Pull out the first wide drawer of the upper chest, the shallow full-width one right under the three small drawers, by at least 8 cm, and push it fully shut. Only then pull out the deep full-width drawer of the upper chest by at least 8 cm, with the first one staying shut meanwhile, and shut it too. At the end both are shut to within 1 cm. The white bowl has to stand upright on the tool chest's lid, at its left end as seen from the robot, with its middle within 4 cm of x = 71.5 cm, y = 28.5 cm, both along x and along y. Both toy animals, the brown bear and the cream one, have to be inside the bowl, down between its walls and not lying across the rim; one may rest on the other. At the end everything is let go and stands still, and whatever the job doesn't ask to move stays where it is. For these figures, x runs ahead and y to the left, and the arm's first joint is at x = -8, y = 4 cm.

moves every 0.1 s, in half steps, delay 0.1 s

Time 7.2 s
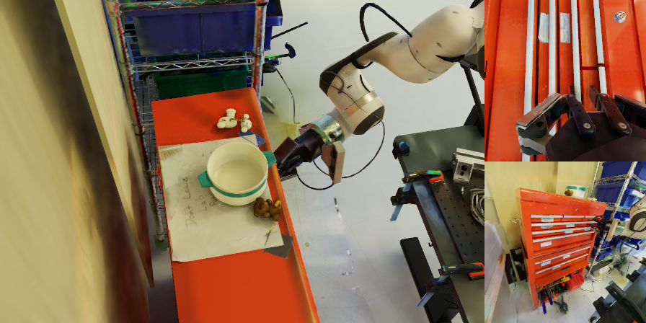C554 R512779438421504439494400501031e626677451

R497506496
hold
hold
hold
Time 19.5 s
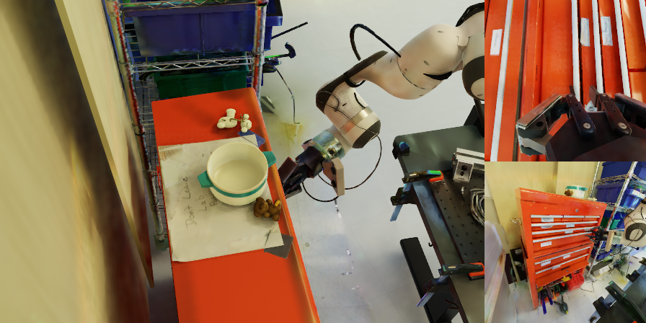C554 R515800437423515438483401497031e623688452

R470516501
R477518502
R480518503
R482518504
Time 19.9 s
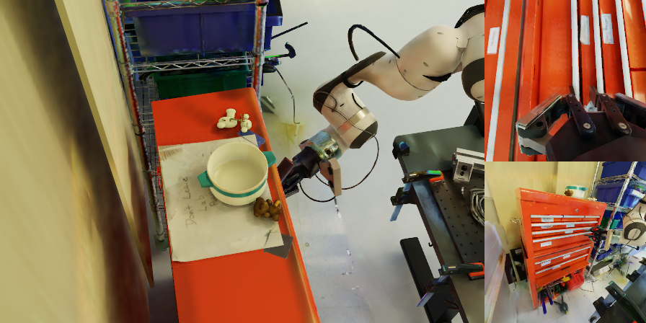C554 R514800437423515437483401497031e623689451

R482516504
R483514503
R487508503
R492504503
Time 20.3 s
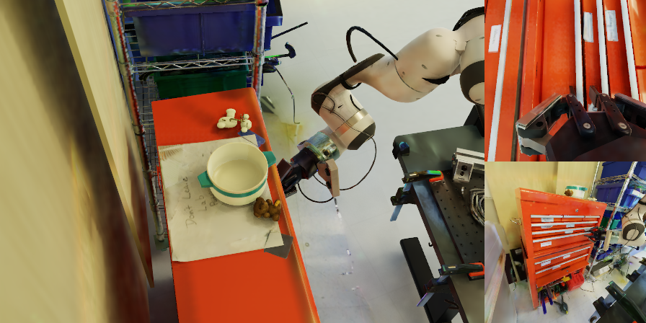C554 R512802437423516438482402497031e622691451

R496500504
R498496504
R498496504
R501496503
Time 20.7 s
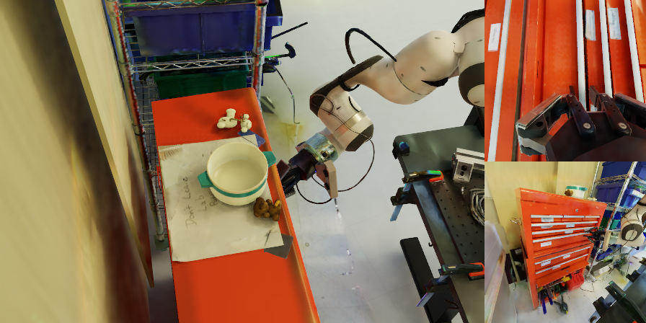C554 R511803437423516438482402497031e622692452

R501496503
R502496501
R502496501
hold
hold
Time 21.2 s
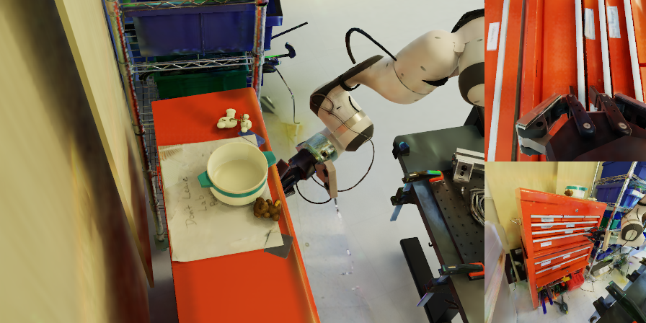C554 R511802437423515438483402498031e622692452

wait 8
R503498499502500501469
R503498499502500501469
R504500500502500501472
R504500500502500501481
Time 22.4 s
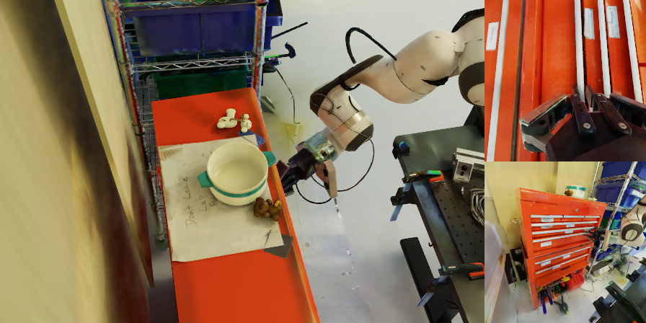C554 R511802437423515439483402498014e622692452

R503500499502500501487
R503500499502500501487
R503500499502500501487
hold
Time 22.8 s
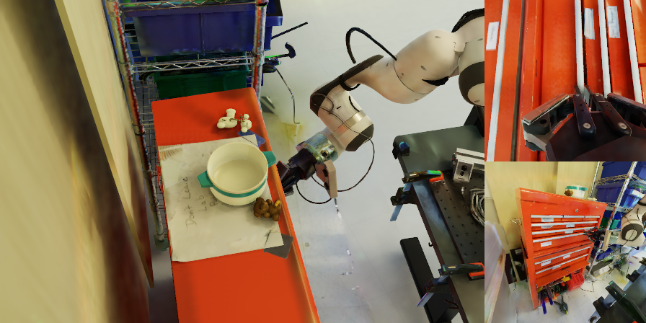C554 R511802437422515439483402497014e622692452

hold
hold
hold
R521500504
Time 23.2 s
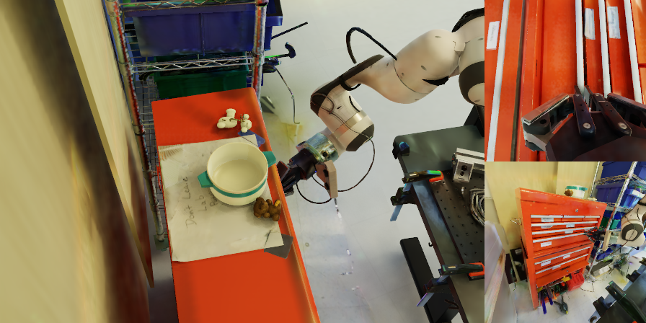C554 R511802437422515439483401497014e622691452

R539500506
R566500511
R588500516
R586500516
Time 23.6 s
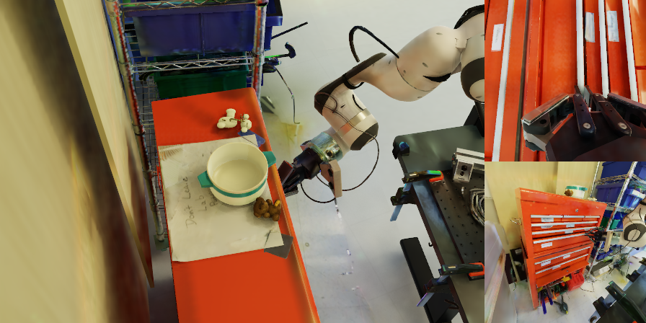C554 R517802439422516440483402496014e623688453

R594498518
R598498518
R588498517
R586498516496496498490
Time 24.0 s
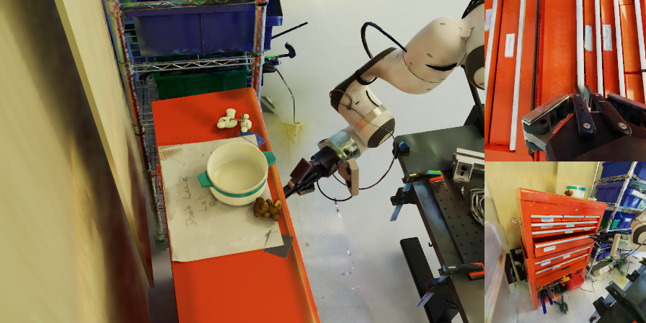C554 R528802441421515441484401496014e625684456

R582498515496494498490
R562498511496494498490
R541498507496494498490
R500498500496494498490
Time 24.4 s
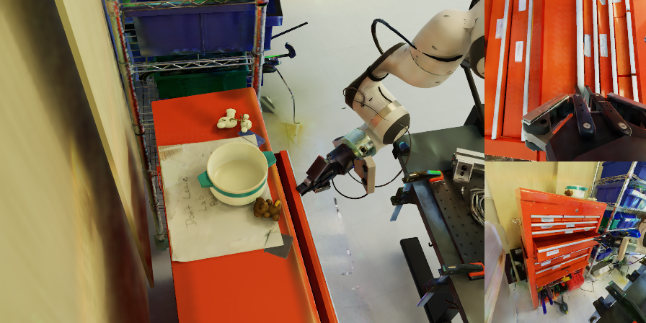C554 R537802442421516441483401496014e627681458

R468498493496494498490
R435498487496494498490
R406498482496494498490
R394498480496494498490
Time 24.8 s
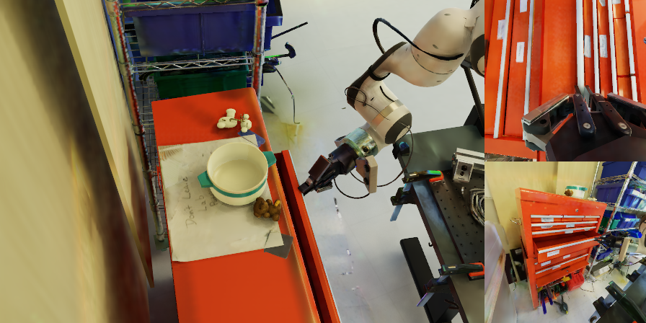C554 R535802442421516441483402496014e627681457

R384498477496494500490
R379498477495496502490
R390498478495496502490
R400498481492498503490
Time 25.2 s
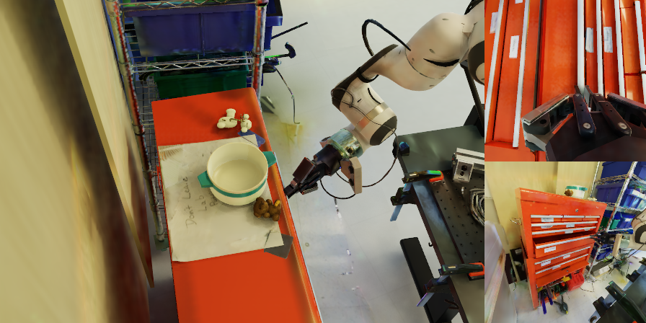C554 R524802440422518440482402494014e625683455

R414498484492498503490
R424498486492498503490
R433498486492498503490
R437498488492498503490
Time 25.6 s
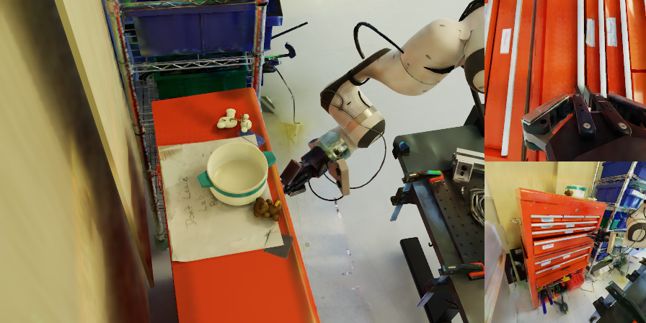C554 R518802439422518440482402494014e624686454

R441498488492498503490
R443498489493498501490
R445498490493498501490
R445500490493498501490
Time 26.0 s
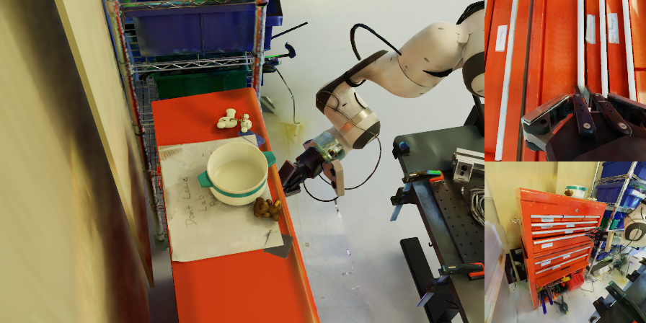C554 R515802438422518440482402494014e623688453

R447500489493498501490
R449500490493498501490
R459500493493498501490
R471500495493500501490
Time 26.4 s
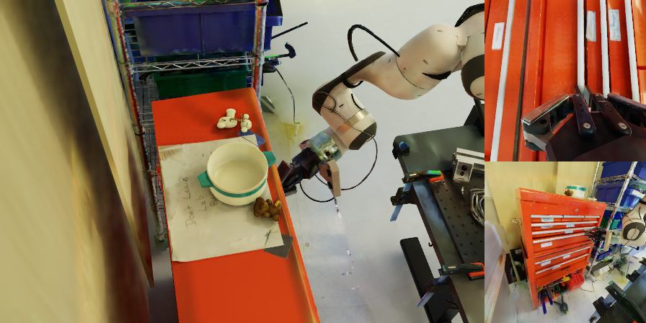C554 R513802438422518439482402494014e623689453

R479500496493500501490
R484500496493500501490
R484500496493500501490
R484500496493500501490
R484500496493500501490
R484500496493500501490
R484500496493500501490
R484500496493500501490
R484500496
